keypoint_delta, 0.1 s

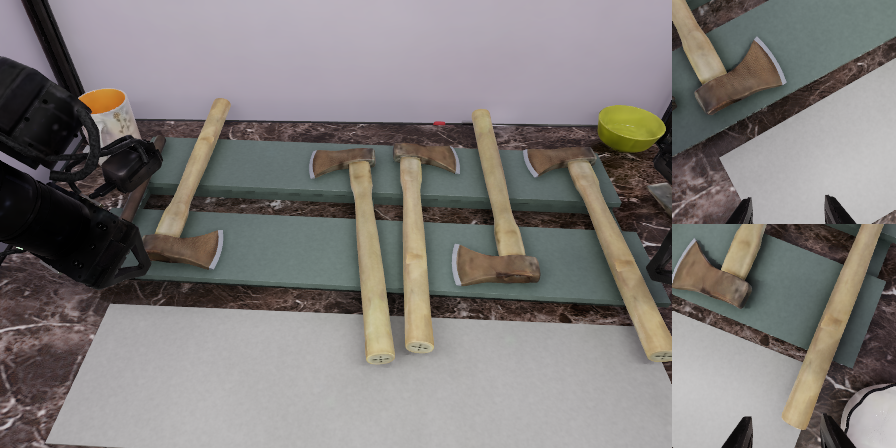R 352 398 341, -15 88 45, 95 1 32, 43. L -230 399 357, 24 88 41, 85 1 -52, 42. Camera 562, -1 70 71, 100 1 0

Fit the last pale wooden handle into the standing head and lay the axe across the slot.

done
